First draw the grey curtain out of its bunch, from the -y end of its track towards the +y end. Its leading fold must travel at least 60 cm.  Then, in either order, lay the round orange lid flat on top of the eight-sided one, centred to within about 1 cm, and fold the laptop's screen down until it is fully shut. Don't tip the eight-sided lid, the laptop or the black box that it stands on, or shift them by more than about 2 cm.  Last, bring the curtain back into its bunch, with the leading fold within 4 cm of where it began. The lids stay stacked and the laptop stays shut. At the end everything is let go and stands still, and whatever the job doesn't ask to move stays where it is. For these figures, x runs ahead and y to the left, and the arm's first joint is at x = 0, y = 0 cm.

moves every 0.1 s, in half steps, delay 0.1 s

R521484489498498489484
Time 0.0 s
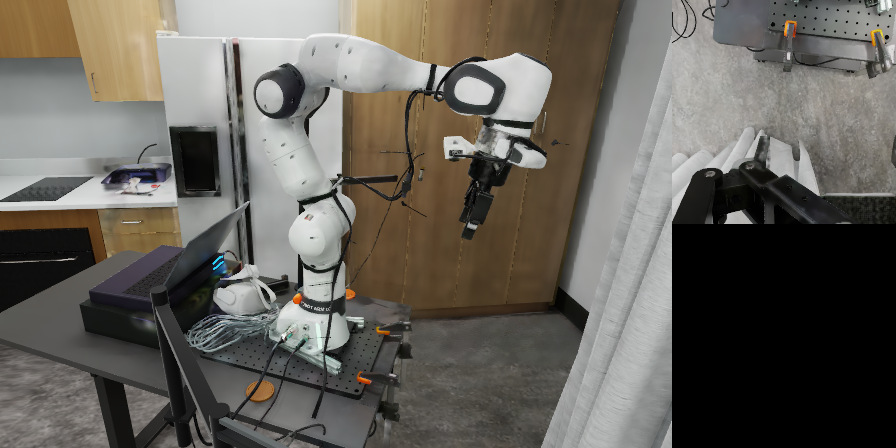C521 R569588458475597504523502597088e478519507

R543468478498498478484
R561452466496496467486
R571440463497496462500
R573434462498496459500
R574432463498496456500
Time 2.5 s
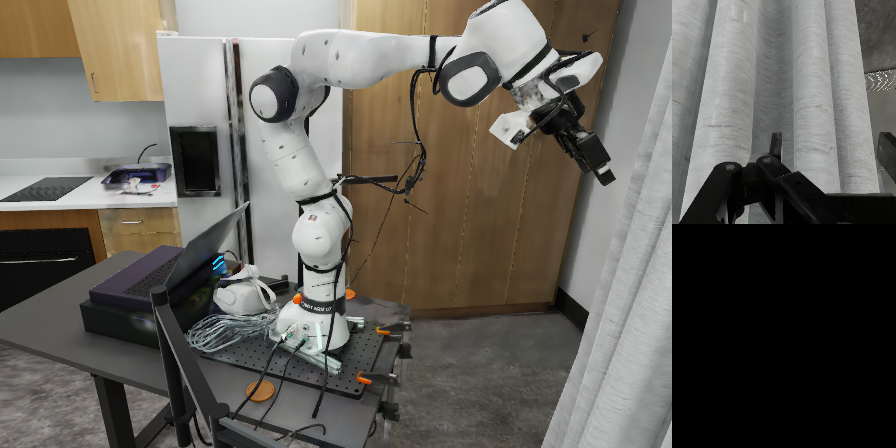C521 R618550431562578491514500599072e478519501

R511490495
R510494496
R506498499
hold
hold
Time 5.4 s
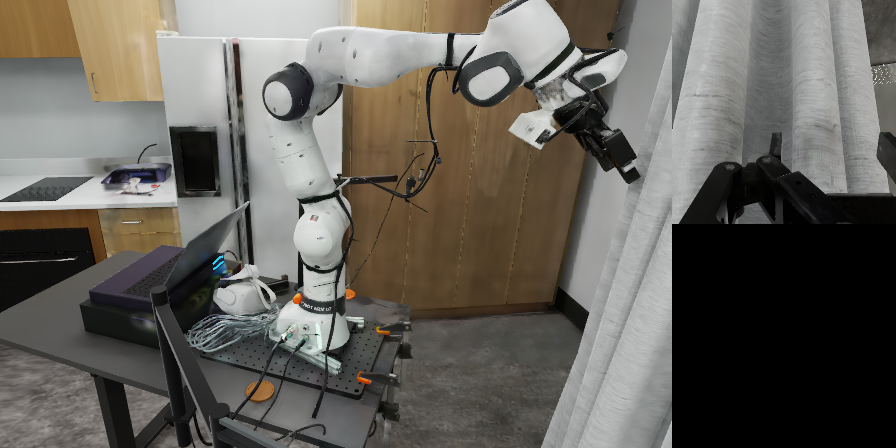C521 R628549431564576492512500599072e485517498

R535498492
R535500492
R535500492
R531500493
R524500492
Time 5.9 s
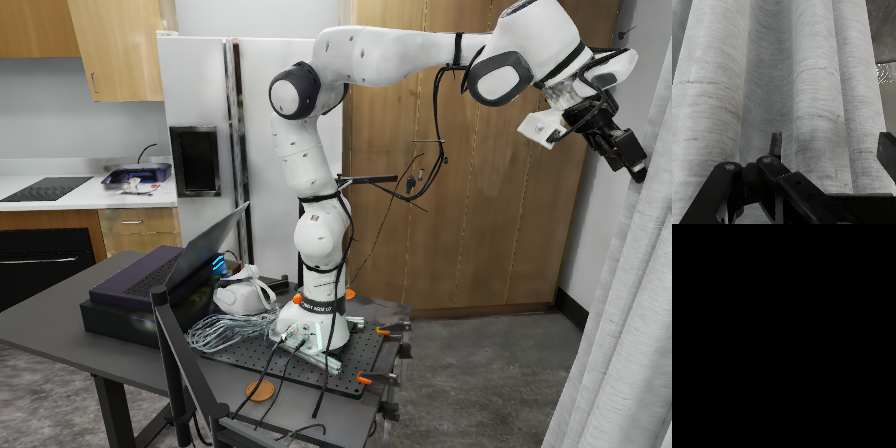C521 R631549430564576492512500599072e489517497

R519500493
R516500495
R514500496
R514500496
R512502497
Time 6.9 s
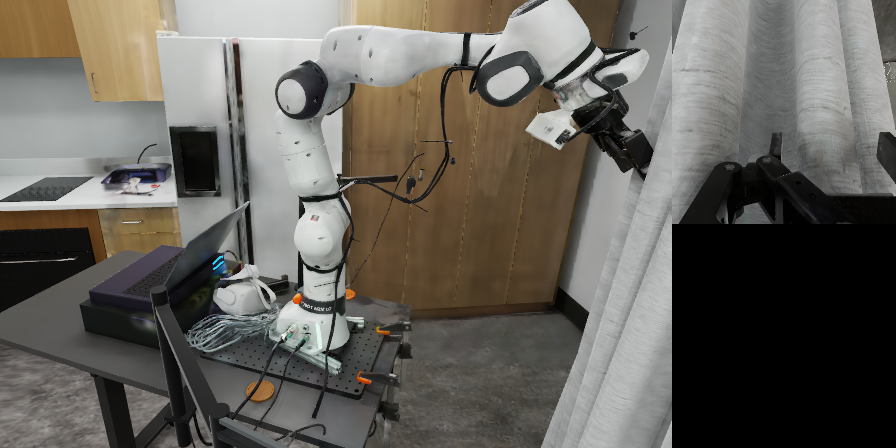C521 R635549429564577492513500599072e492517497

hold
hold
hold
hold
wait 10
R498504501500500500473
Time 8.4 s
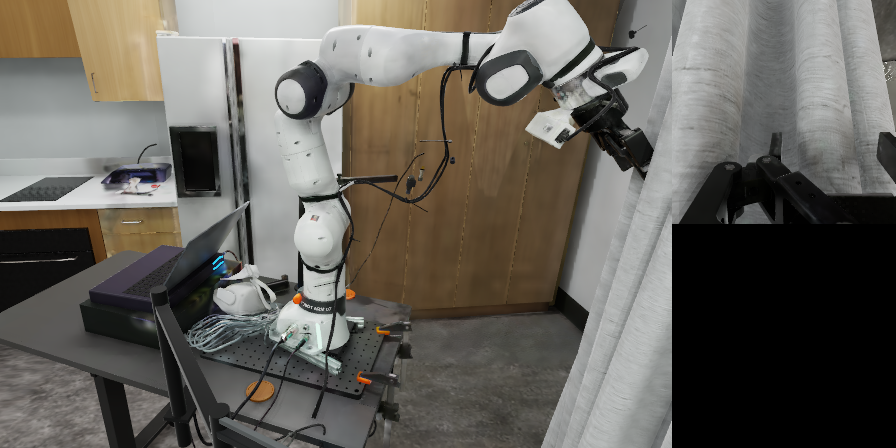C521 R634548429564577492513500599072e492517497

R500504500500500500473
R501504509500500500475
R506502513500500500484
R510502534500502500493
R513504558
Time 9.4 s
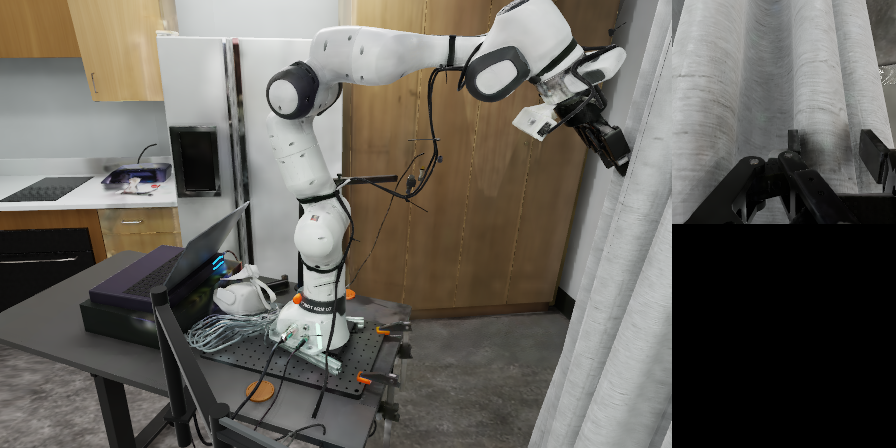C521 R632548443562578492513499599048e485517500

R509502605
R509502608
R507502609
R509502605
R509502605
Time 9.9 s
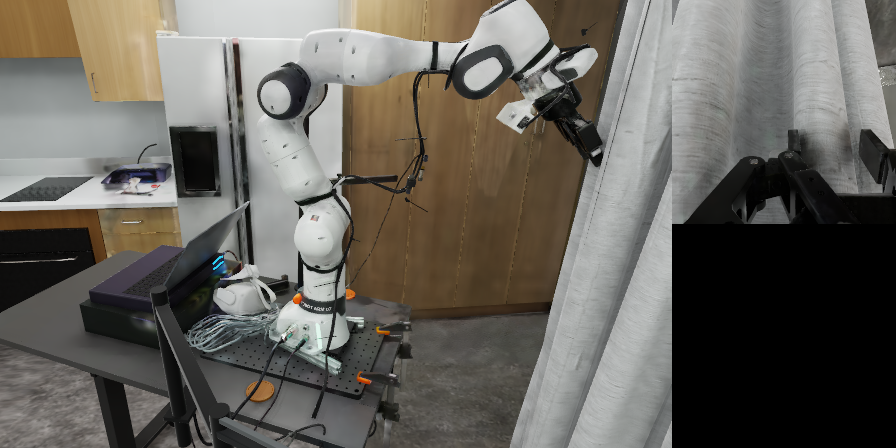C521 R631548460562578493513499599048e478518504

R509502605497500495490
R509502601497500495490
R509502601497500495490
R510502602497500495490
R509502598497500495490
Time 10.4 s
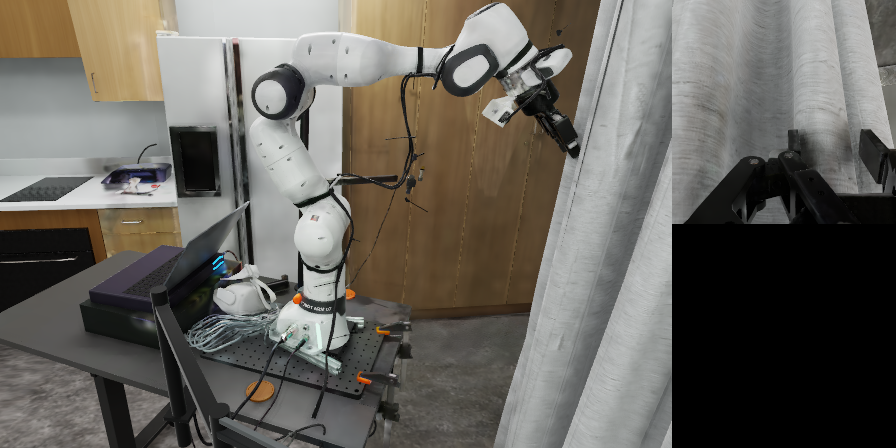C521 R629548478562578493513499599048e473520507

R509502601497500495490
R509502601
R508502596
R509502598
R509502598
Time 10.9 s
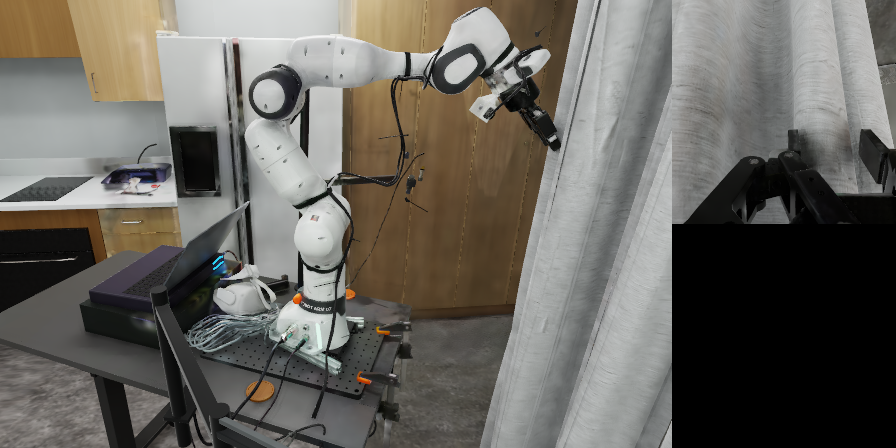C521 R627548496563578493513499599048e469522511

R510502595
R509502598
R509502601
R508502596
R509500598
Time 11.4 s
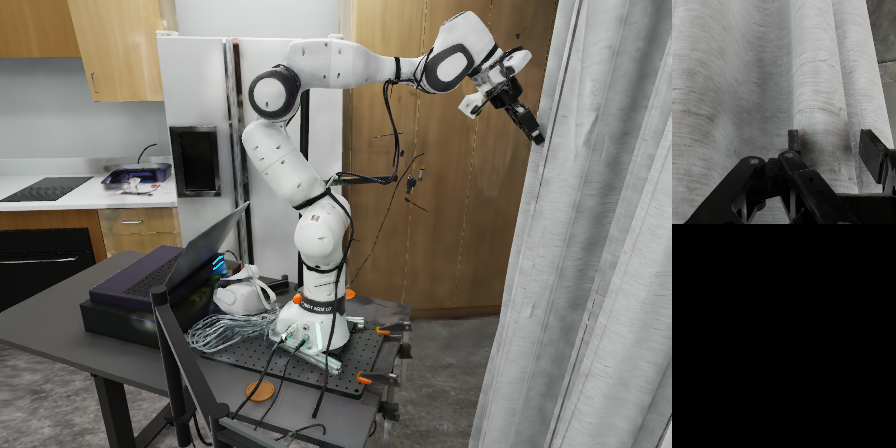C521 R626548513563577493513499599048e467523514

R509500598
R510500595
R509500598
R508500599
R508500596
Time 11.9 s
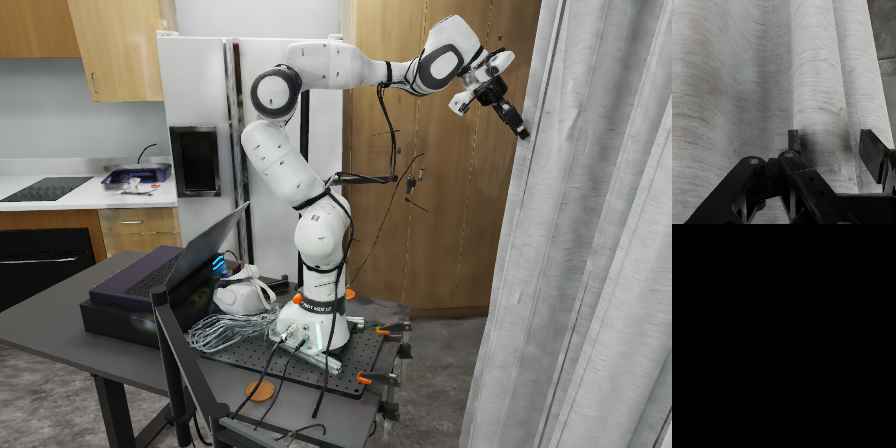C521 R624548531565576493513499599048e466524517

R508500596
R508500599
R509500593
R508500596
R508500599
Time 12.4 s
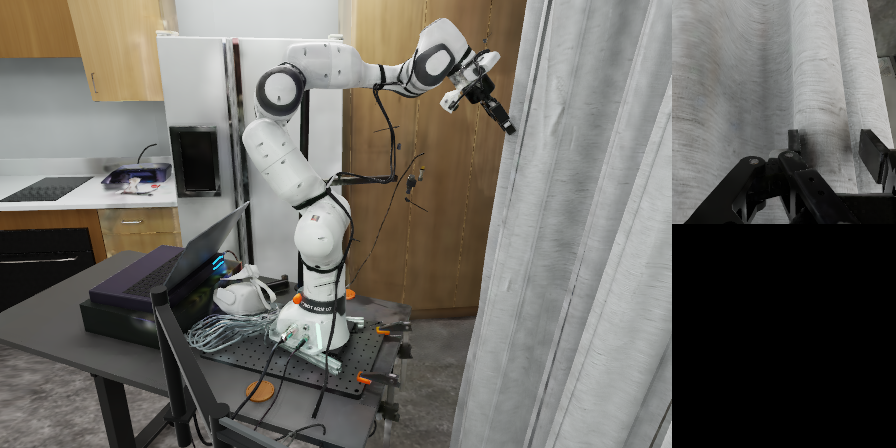C521 R623548548565575493513499599048e467524519

R508500596
R509500598
R508500599
R507500595
R508500592
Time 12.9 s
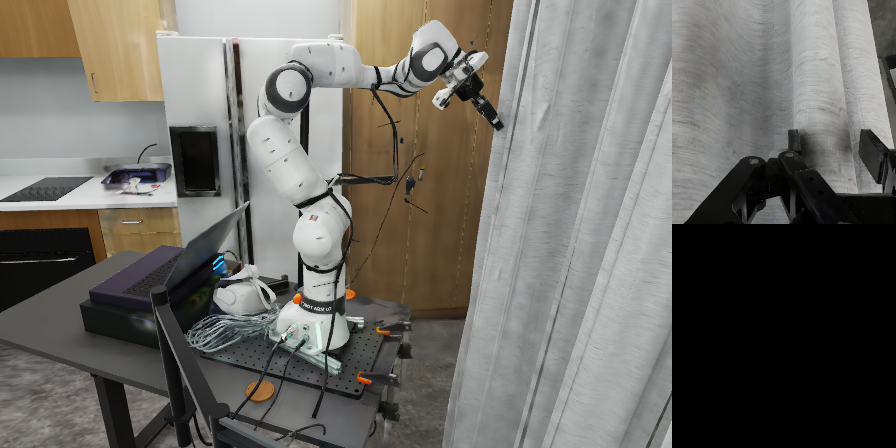C521 R621548566565575493513499599048e470523522

R510500584
R510500572
R512500561
R512500549
R514500534
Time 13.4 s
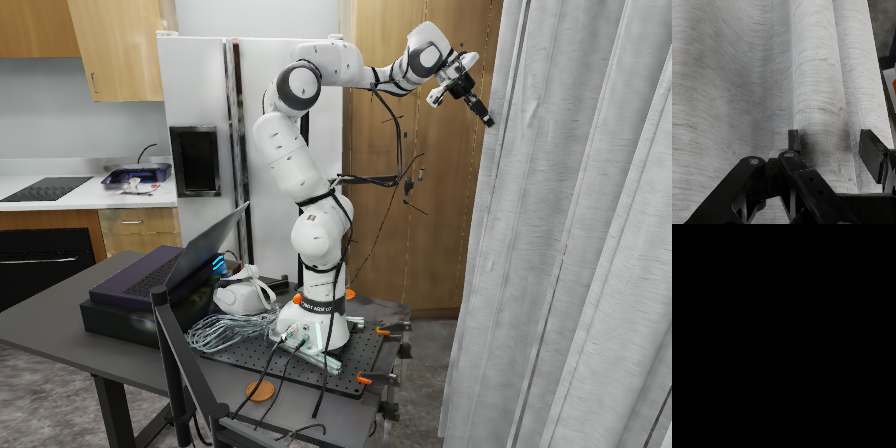C521 R620548580565575493513499599048e474523525

R514500526
R515500524
R515500524
R513500525
R515500524
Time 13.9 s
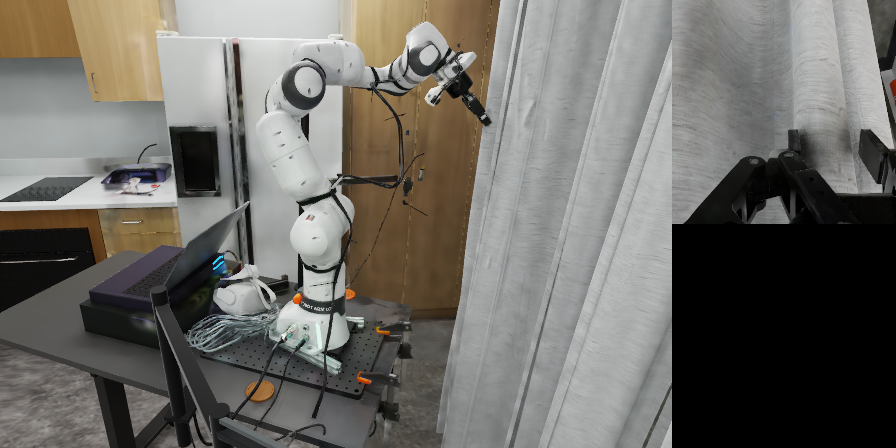C521 R619548584565576493513499599048e476523526

R515500524
R514500519
R516500514
R514500508
R515500505
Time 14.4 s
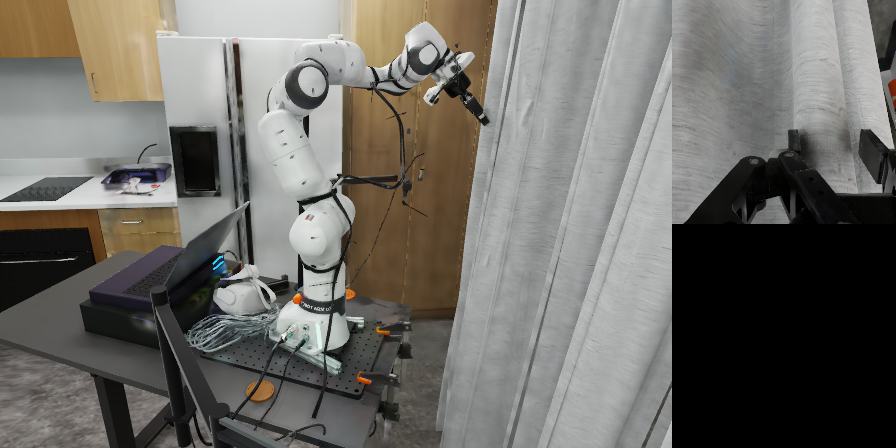C521 R619549587565576493513499599048e478523526

R517500504
R517500504
R515500502
R516500499
R517500497
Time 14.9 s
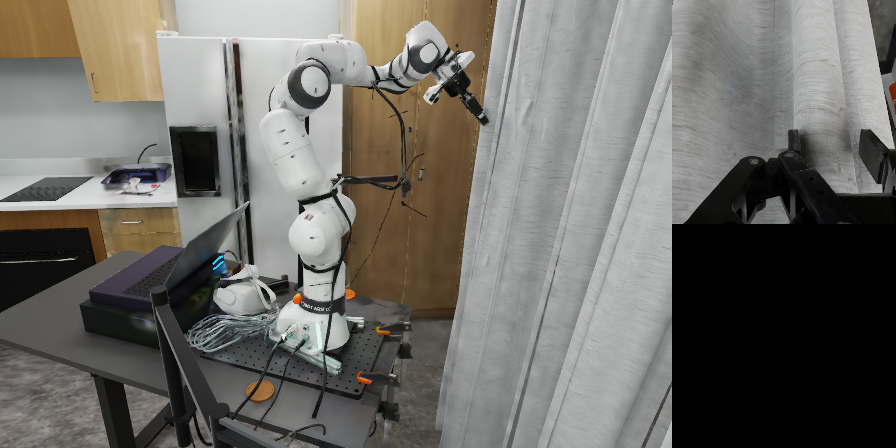C521 R619548588564577492513499599048e479522527

R517500497
R517500497
R517500497
R497500499499498498539
R477500500499498498539
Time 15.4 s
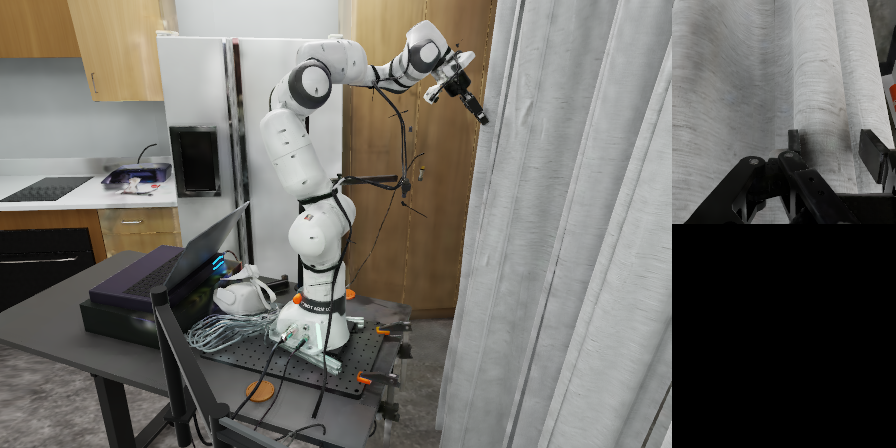C521 R619548588563577492513499599048e479522527

R449502494498500501539
R420506486497502502531
R402508476498504504522
R404512449497508507513
R414516424495512508505
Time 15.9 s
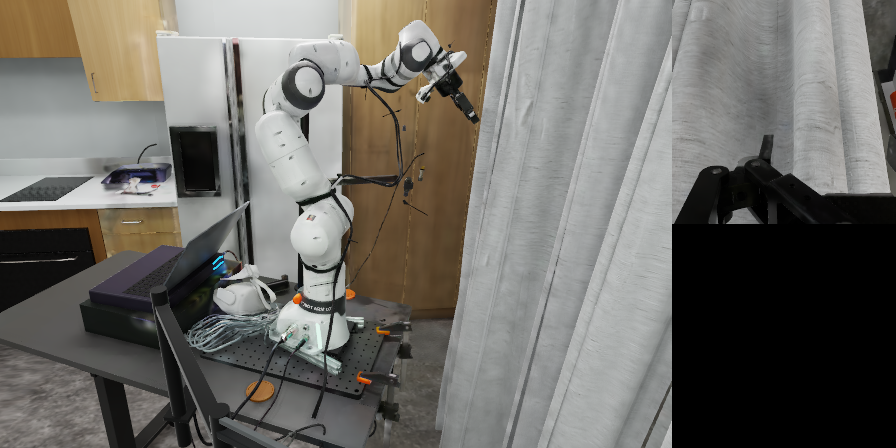C521 R611549589562578490514501599085e474523526

R427520409496514509500
R442526400496514512500
R450528397496512512500
R454528397497512514500
R457530397497512514500
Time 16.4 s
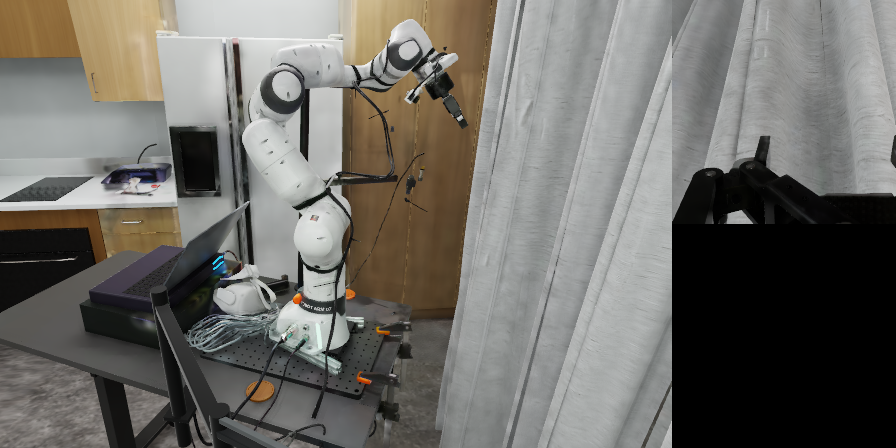C521 R601552574555581481523507597087e464526524

R458528399498512515500
R460528402500512514500
R460528402501512516500
R462530401501512516500
R461530404501512516500
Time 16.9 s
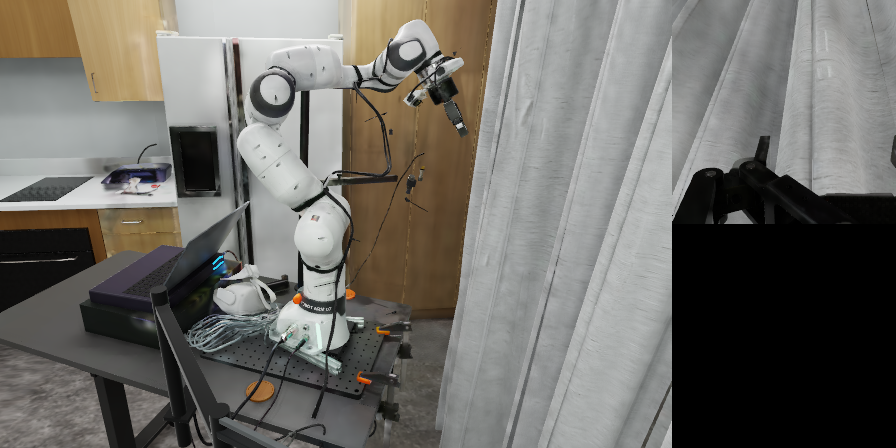C521 R596556555545585472532513594087e460528523

R461528404502512515500
R463528403502514515500
R463526403501514513500
R462526401500514514500
R461526397500516514500
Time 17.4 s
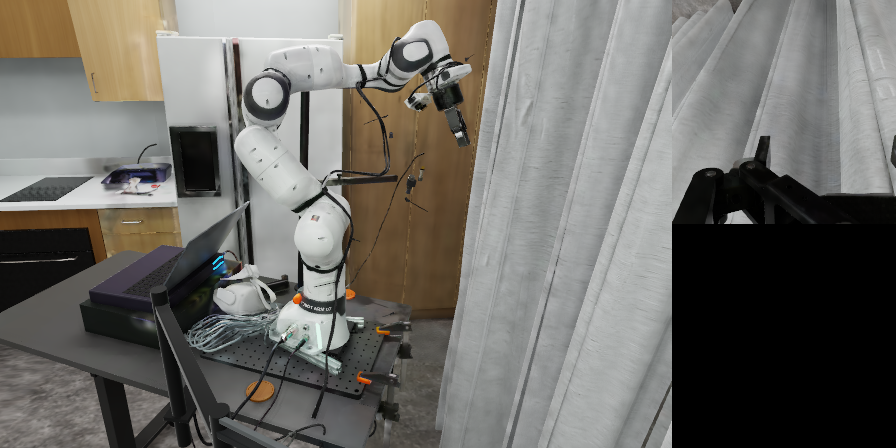C521 R592561539533589468541517590087e458528522

R463524396500516514500
R462524394500516514500
R462522394500518514500
R461522397500518514500
R460522398501518513500
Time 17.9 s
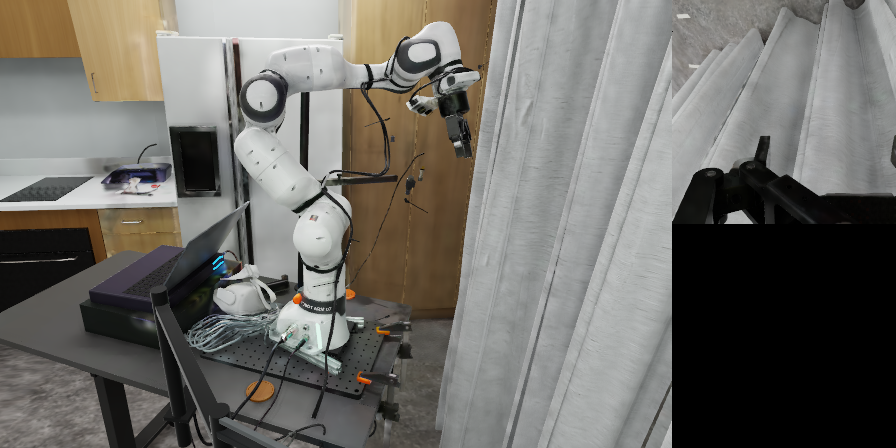C521 R586564521519591464550522584087e458529522

R458522399501520513500
R457522402503520512500
R456520403503520512500
R455520401503520512500
R454520404503520512500
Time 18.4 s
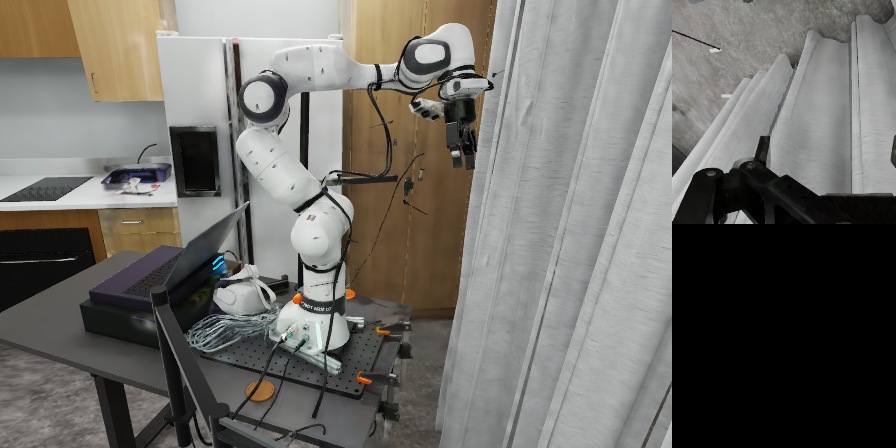C521 R581567503505593463559527576087e459528523

R452520405506522513500
R452520405506522513500
R453518407507522512500
R453518409506522510500
R451518410506524510500
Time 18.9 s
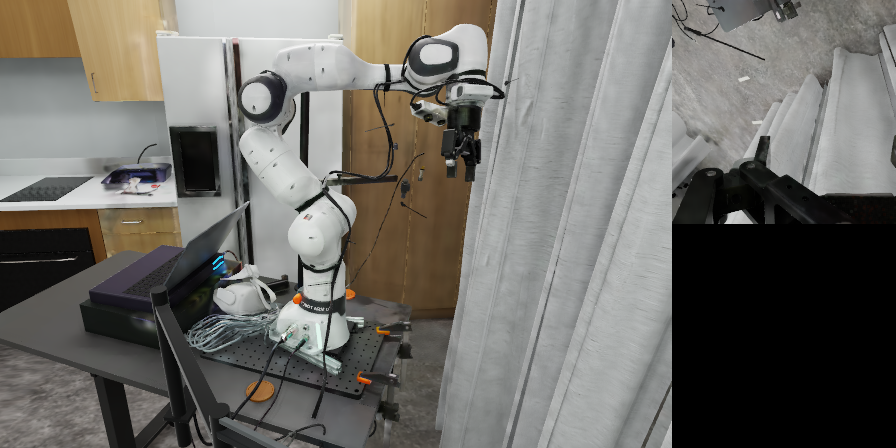C521 R573569486492593464569531565087e461528524

R450520413506524510500
R449518414508524509500
R447518415508524509500
R445518416510524508500
R440518420510526508500
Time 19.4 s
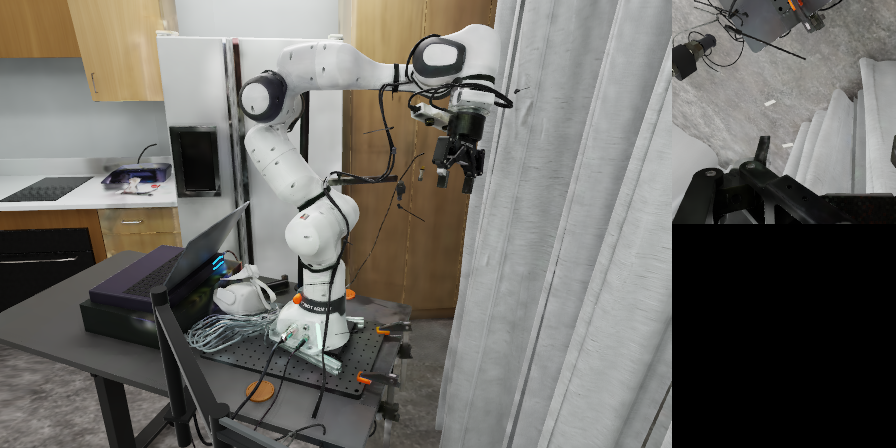C521 R565571469481593469578534553087e464527525

R438518421510526508500
R438516423510526508500
R434516428510526505500
R431516432510526505500
R431514435510526505500
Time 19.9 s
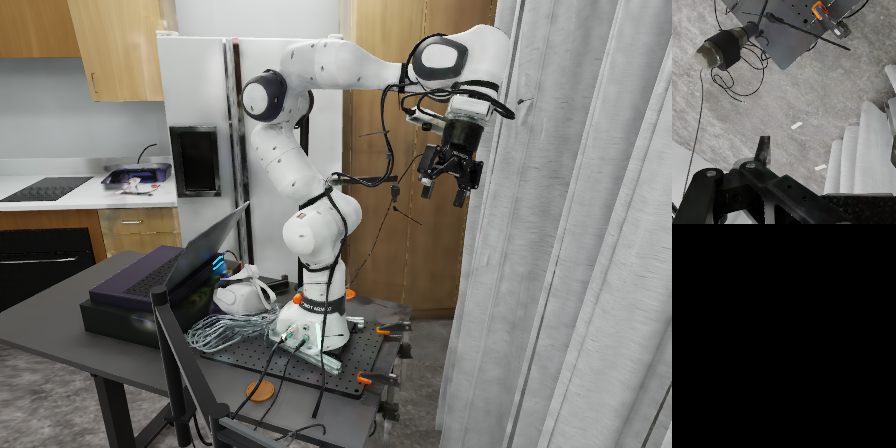C521 R553572454472593476585536539087e468525525

R427514437510526505500
R425512441511526503500
R424512443511526503500
R422510447511526503500
R419510449511526503500
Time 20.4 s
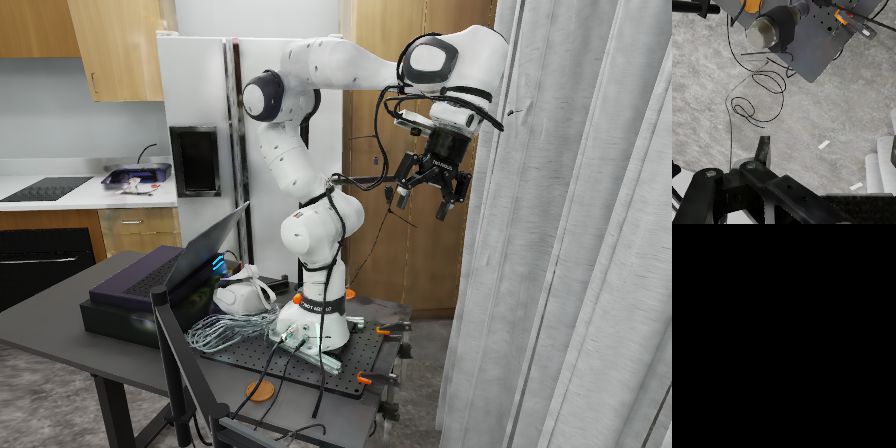C521 R539574442465593486590537524087e470524525

R419510454510526501500
R417508458512526500500
R415508462512528500500
R416506463512526500500
R413506467512526497500
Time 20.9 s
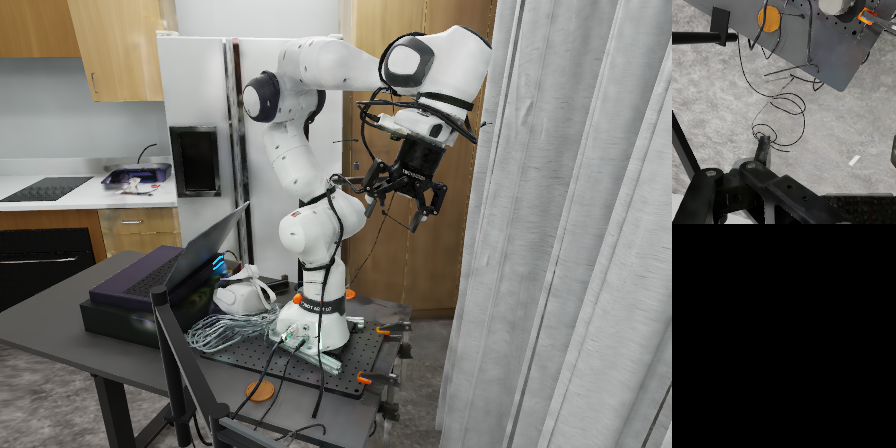C521 R523575433462593497592538509087e472524525

R412506473512526497500
R411506475512526497500
R410506481511526495500
R409506484511526495500
R411506485511524495500
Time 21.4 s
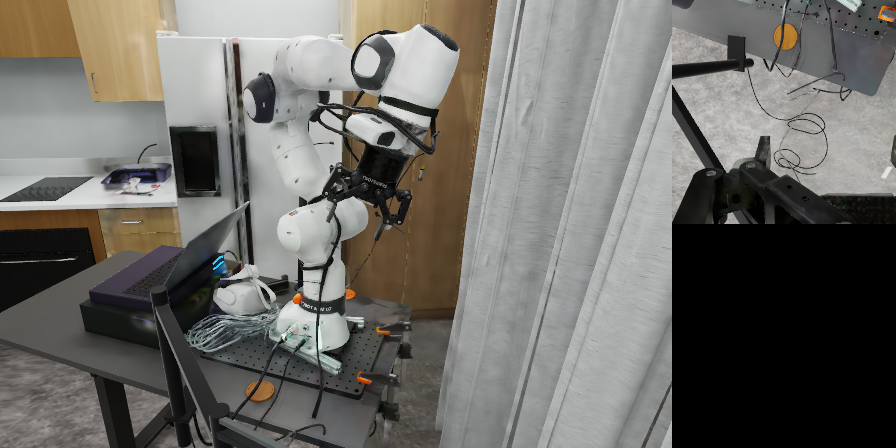C521 R506575428463593508592537492087e473524525

R409506491513524494500
R408506496512524493500
R409506498512524493500
R408506503511524491500
R408506508511524491500
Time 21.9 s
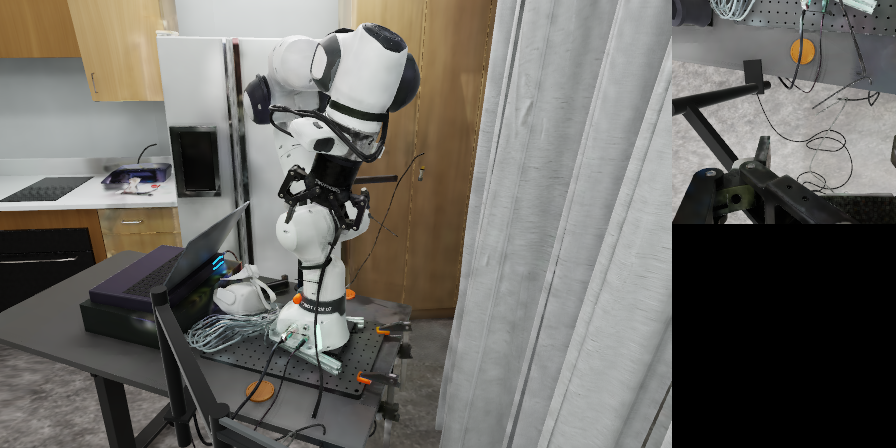C521 R488576427467593519590536477087e473524526

R410508511511524491500
R411508516511524491500
R410508519510524489500
R414506521510524489500
R414506525509522487500
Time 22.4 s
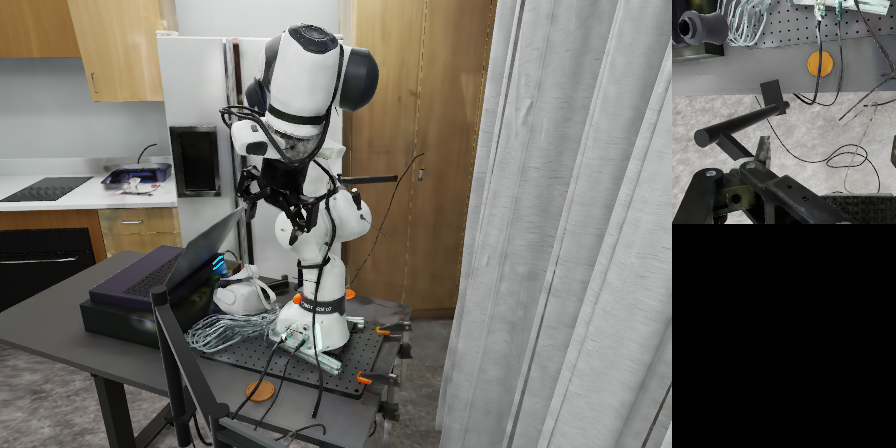C521 R470576430475593528586535462087e473524527

R415506530509522487500
R417506533508522486500
R417506538508522486500
R419506541506522487500
R423506543505522485500
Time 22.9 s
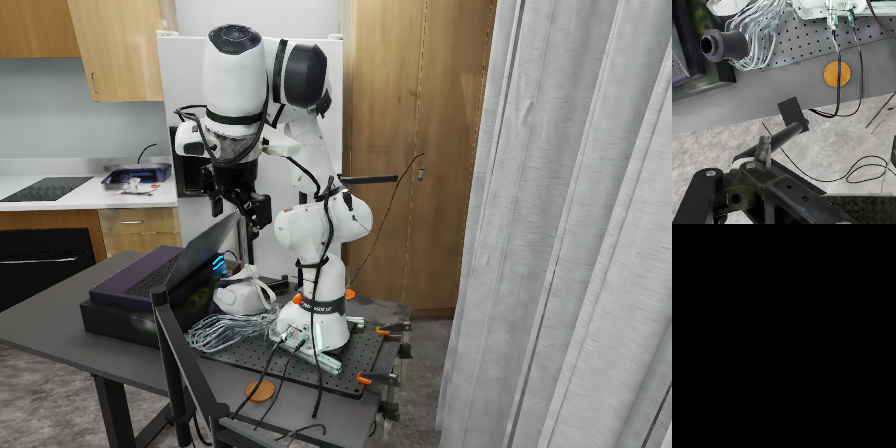C521 R453576437486593535579532448087e473525529

R425506547505522485500
R427506553502522485500
R430508554502522485500
R437508554502520485500
R447508547500516486500
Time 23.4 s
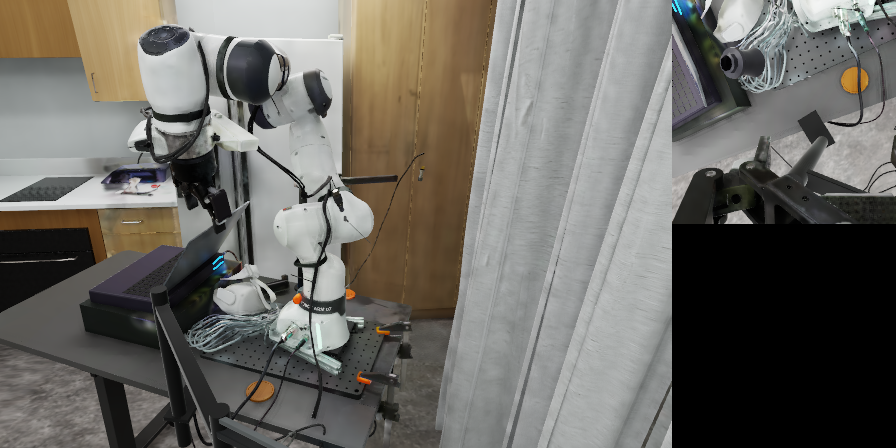C521 R438576446497592538570529435087e474525531

R457506541500512488500
R474506526499506491500
R483506522499504491500
R487508520499502491500
R487510520498502489500
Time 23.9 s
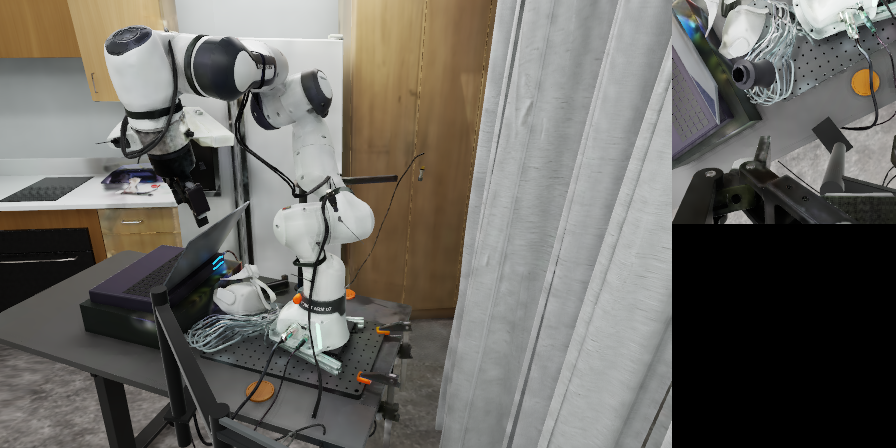C521 R430576453504592538564527428087e474526533

R486510518498502489500
R487510517498500489500
R491508515496500490500
R490508514497500492500
R490508514497500492500
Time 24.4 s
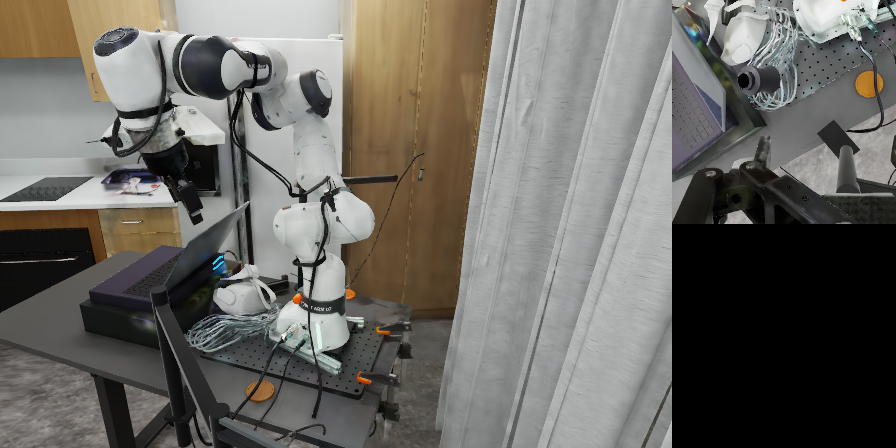C521 R427576457508592538561526425087e474526534

R495510510497498492500
R499510506497496492500
R501510502497494492500
R503510501497494492500
R503510501499494494500
R503510501499494494500
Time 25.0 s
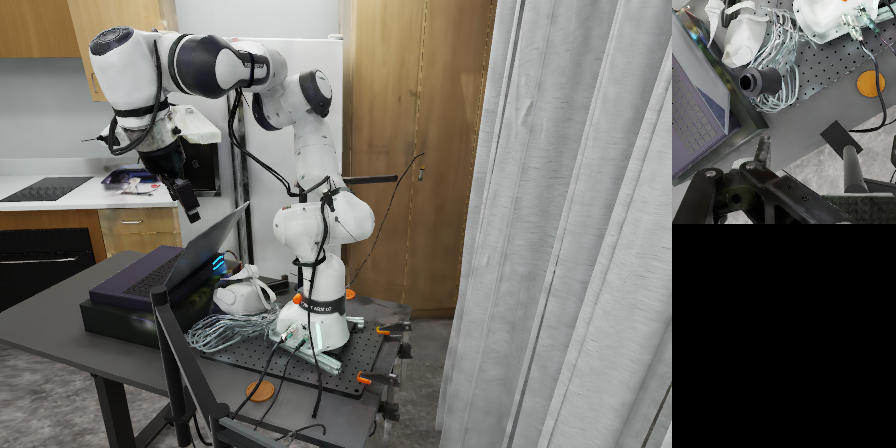C521 R426576458509592538560525424087e474527534

R504510500499496494500
R505508497499496494500
R507506496
R508504495
R507502496
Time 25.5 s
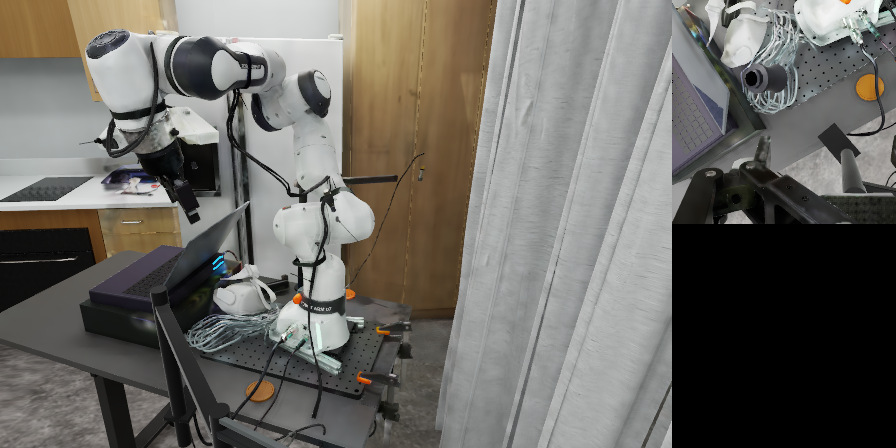C521 R425577459510592538562523425087e473527534

R505502497
R504502500
R504502500
R504502500
hold
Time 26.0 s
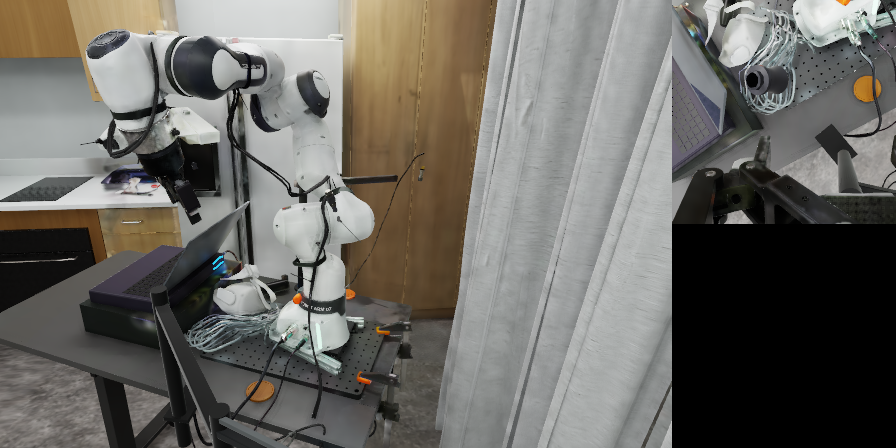C521 R426577458511592537563523426087e473527535

hold
Re527488490
Re553478479
Re578466466
R492500498e595460452
